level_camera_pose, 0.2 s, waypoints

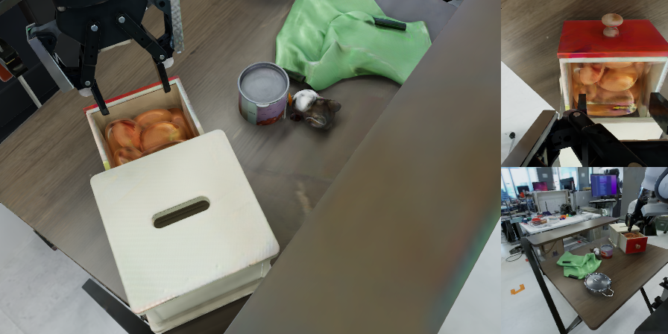R -121 429 299, 15 93 -34, 91 0 41, 64. Camera 562, 0 89 45, 100 0 0
R470607325515593466591500541064

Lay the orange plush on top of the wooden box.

R470610324515593466591500541063
